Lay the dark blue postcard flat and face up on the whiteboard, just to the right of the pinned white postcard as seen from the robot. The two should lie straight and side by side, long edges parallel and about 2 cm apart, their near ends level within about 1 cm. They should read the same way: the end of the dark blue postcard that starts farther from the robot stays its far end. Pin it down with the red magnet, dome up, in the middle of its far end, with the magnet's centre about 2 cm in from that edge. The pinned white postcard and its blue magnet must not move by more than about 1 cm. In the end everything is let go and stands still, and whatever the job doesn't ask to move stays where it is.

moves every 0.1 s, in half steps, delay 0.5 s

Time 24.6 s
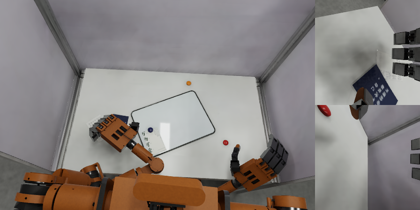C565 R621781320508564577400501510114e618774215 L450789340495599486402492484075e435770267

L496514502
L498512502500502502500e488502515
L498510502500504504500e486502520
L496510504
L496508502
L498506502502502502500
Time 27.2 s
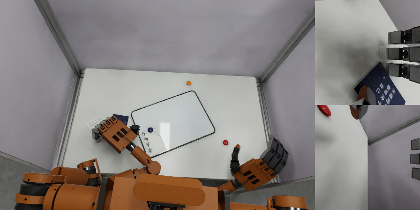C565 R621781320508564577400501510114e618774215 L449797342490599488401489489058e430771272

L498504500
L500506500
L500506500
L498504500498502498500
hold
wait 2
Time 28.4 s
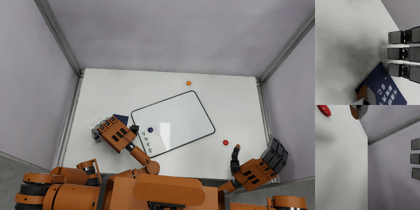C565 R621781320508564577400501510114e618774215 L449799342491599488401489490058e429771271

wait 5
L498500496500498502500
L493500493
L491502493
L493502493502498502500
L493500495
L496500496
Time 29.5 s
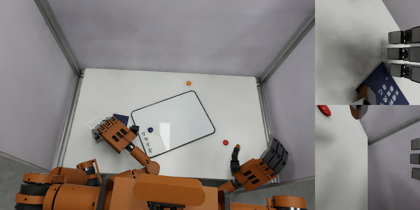C565 R621781320508564577400501510114e618774215 L449799342491599488401489490058e429771271

L496500496
L496500496498498500500
L496500496e497498512
L496500496e495500513
L496500496
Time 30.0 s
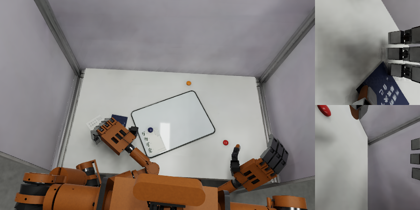C565 R621781320508564577400501510114e618774215 L447800341490599489401489489058e428771271

L496500496
L496500496500498500500
L496500496
L496500496
L496500496
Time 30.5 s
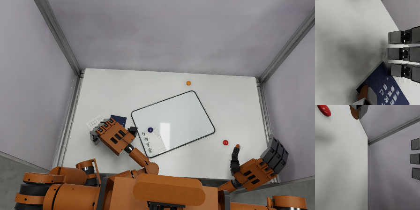C565 R621781320508564577400501510114e618774215 L446800340490599488401489488058e427771272

L496500496
L496500496500498500500
L496500496
L496500496
hold
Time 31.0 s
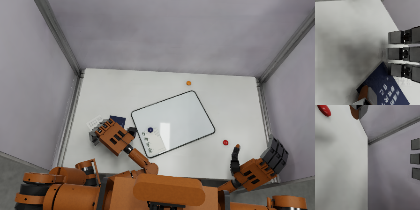C565 R621781320508564577400501510114e618774215 L445800339490599488401489487058e426772271

hold
hold
hold
L491500493500496502500
L482500484500494500500
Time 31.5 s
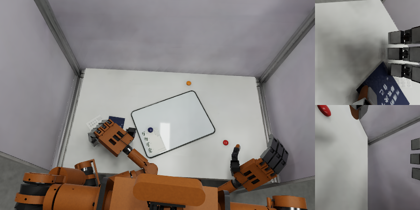C565 R621781320508564577400501510114e618774215 L444800338490599488402489486058e426772271

L482500484
L482500484500496500500
L480500482500494500500
L480500484
L480500486500496500500
L480500484500494500500
L487500487e498504478
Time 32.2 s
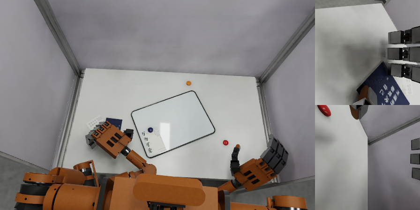C565 R621781320508564577400501510114e618774215 L441800335491599488402489483058e424772270

L485502488500496500500e497504474
L480502484500494498500
L487500489
L489500489500498498500
L485502488500496496500
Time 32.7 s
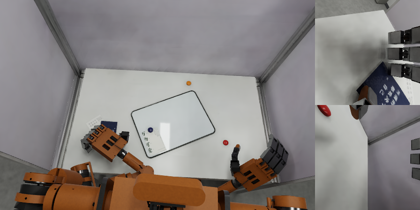C565 R621781320508564577400501510114e618774215 L436800331491599488403488479058e421773268

L483502488
L485500488500496498500e495502474
L491500493e502502478
hold
L500494500
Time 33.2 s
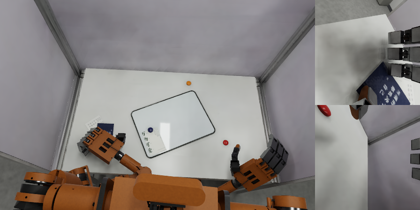C565 R621781320508564577400501510114e618774215 L432800328493599487404490476058e419774264

L500486500
L502482500
L502478502
L505486512500492496515
L508494521497484492515e543492510
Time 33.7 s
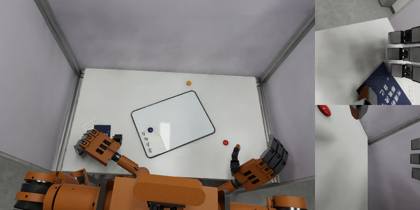C565 R621781320508564577400501510114e618774215 L429800326494599487404491473058e418775261

L508496523497482492500e547490511
L505498514500488496500
L505498512500490496514
L506498516499486494514
L508496517499486494500
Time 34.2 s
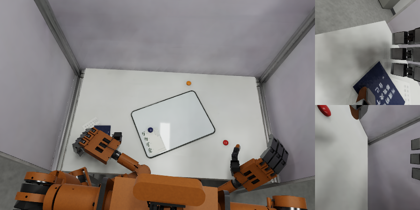C565 R621781320508564577400501510114e618774215 L430796327497599485405492469072e420774263

L506496516497488494500
L505498514500492496500
L505498512500492496515
L505498510500490496515
L505498510500492496500
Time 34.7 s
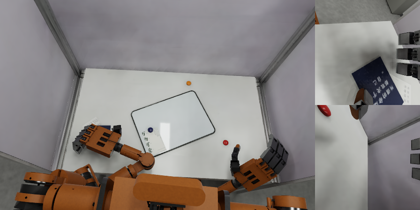C565 R621781320508564577400501510114e618774215 L431796331503599483410496457086e429772266

L503498510500494496500
L503498510500494498500
L503498508500494498500
L503498508500494498500
L503498506500494498500
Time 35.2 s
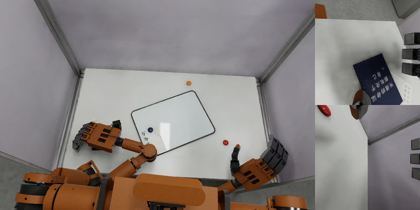C565 R621781320508564577400501510114e618774215 L432795334509598483414499450100e434770271

L503498506
L503498506500496498500
L502502504
L500504502
L500504500
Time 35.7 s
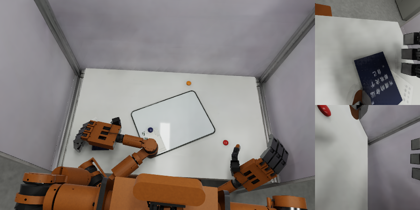C565 R621781320508564577400501510114e618774215 L433795336512598482417500445100e437768274

L500504500
L500504500e493502507
L500504502e493502507
L500504502
L500504500
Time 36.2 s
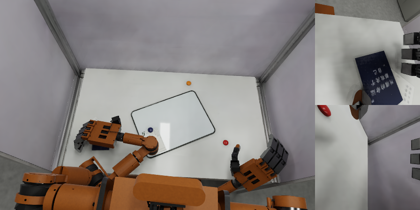C565 R621781320508564577400501510114e618774215 L433795337513598482418501443100e438767275

L500504500
hold
hold
hold
hold
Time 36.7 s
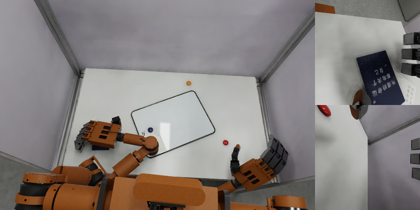C565 R621781320508564577400501510114e618774215 L434797337514597482418501443100e438767275

L500502498
L498502496
L498502496
L498504498
L498504498
L498502498
L498502498
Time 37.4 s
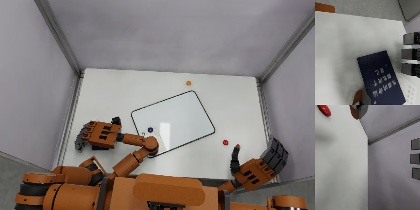C565 R621781320508564577400501510114e618774215 L434797336514597482418501443100e438767275

L498504498
L500506500
L500506500
L500504500
L500504500
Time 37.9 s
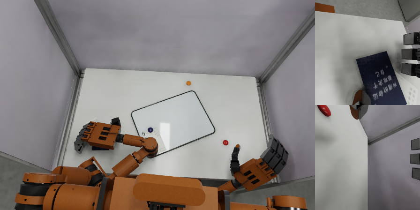C565 R621781320508564577400501510114e618774215 L433798336514597482418501442100e437768275

L500506500
L500506500
hold
hold
hold
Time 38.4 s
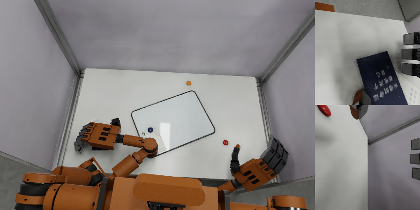C565 R621781320508564577400501510114e618774215 L433799336514598483418501442100e437768274

hold
L500500502499502506490
L498500502499502508490
L496502500499502508496
L496502500499504506494
L498500500498504504493
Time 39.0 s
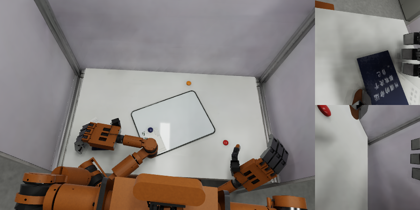C565 R621781320508564577400501510114e618774215 L433799336514598484418502443100e437768274

L496500498498502502491
L498502498
hold
hold
hold
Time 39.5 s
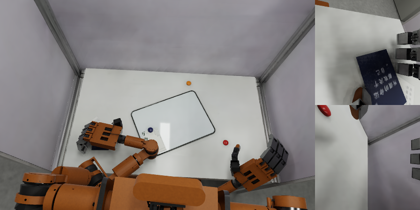C565 R621781320508564577400501510114e618774215 L433799337508598484417497445079e437768274

L498496498
L498492496
L500482498
L500474500
L500480502
L500492502
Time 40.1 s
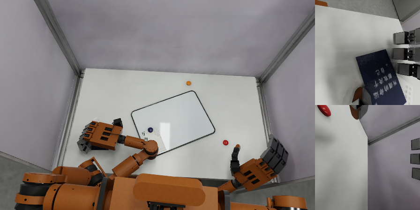C565 R621781320508564577400501510114e618774215 L432799337507598483416497446075e437768274

hold
hold
hold
L509500507500506500500
L520500514500512500500
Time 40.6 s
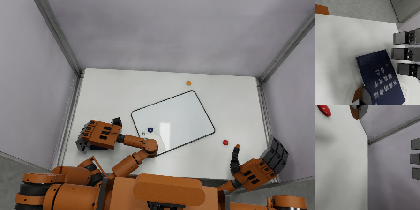C565 R621781320508564577400501510114e618774215 L432796336507598481416496445075e436768275

L524500516500514500500
L522500516500514500500
L522500518500512500500
L515500512502508500500
L517500512502510500500
L522500514500512500500
L522500516500512500500e496498517
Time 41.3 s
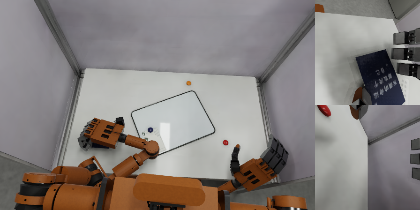C565 R621781320508564577400501510114e618774215 L435795339505598481412495452075e437768275

L522500518500512500500e492498519
L524498520500514500500
L515500512500510500500
L515500511500510500500
L522500514500512500500
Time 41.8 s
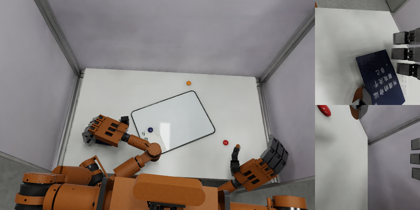C565 R621781320508564577400501510114e618774215 L441795343503598481408496461075e437767275

L524500518500512500500e496496519
L522500518500512500500e494496521
L522500518500512500500
L515502512500508500500
L517500512500510500500
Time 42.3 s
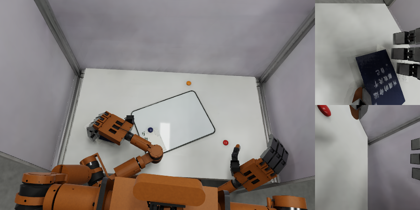C565 R621781320508564577400501510114e618774215 L446795347501598481404496471075e437767278

L522500516500512500500
L522500516500512500500
L522500516500512500500e496496519
L524500518500512500500e494494521
L518500514500508500500
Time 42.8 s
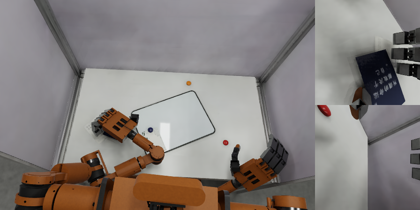C565 R621781320508564577400501510114e618774215 L451796350499598481402495480075e436766280

L517500512500508500500
L522500514500510500500
L524500516500512500500
L524498516500512500500
L522500516500512500500
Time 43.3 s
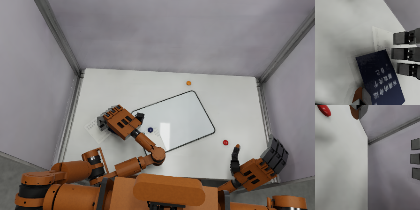C565 R621781320508564577400501510114e618774215 L457795355497598481400496492075e436765283

L518500514500510500500e494496517
L519500512500510500500e496494519
L524500514500510500500
L524500516500510500500
L526500515500512498500
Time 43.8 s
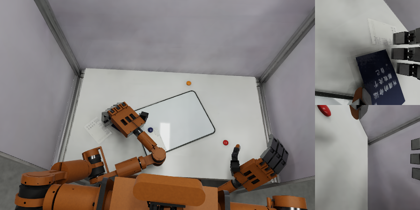C565 R621781320508564577400501510114e618774215 L463796359495598481400495502075e436765284

L524500514500512498500
L519500512500508500500
L521500512500508500500
L525500511500512500500
L525500511500512500500
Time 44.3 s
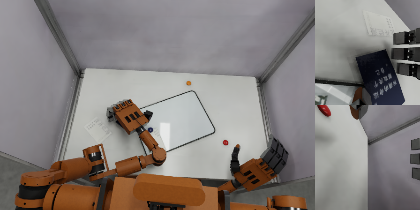C565 R621781320508564577400501510114e618774215 L468796362493598482401495510075e435764287

L525500511500510500500
L526498513500510500500
L521500510500510500500e497494514
L521500508500510500500
L523500508500510500500
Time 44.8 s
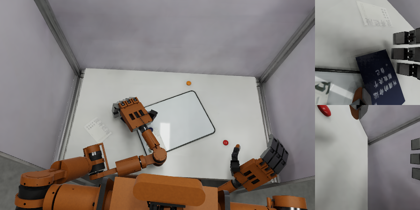C565 R621781320508564577400501510114e618774215 L475796366492598482402496521075e436763288

L527500507500510500500
L527500507500510500500
L527500509500510500500
L519500506500508500500
L521500504500508500500
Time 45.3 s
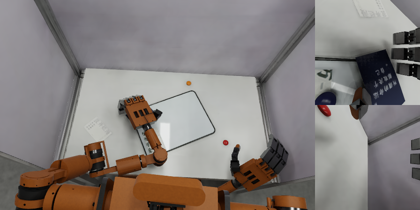C565 R621781320508564577400501510114e618774215 L481795369490598483405496530075e436762290

L526500503500510500500
L528500501500510500500
L528500501500510500500
L528500503500512498500
L520500502500508498500
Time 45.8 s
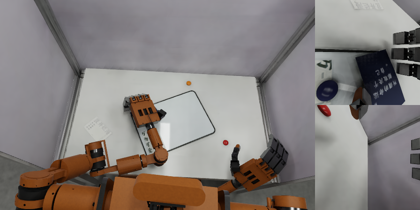C565 R621781320508564577400501510114e618774215 L487796371488598484408495538075e436762291

L520500500500506500500
L526498499500508500500
L528500497500510500500
L528500497500510500500
L528500497500510500500
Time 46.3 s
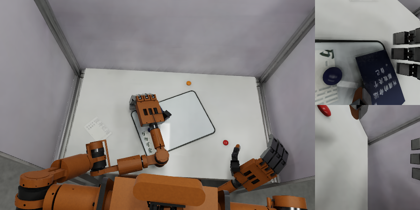C565 R621781320508564577400501510114e618774215 L495796371488598485412496547075e437761292

L522500498500508500500
L522500498500506500500
L526500495500506500500
L528500495500508500500
L526500495500508500500
